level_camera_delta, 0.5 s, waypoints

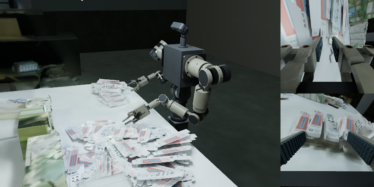R -104 761 2227, -87 38 -31, -42 -27 87, 76. L -105 804 1622, -84 54 -8, -54 -83 13, 20. Camera 861, 0 34 94, 100 0 0

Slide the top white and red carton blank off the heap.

L500507503500501506499
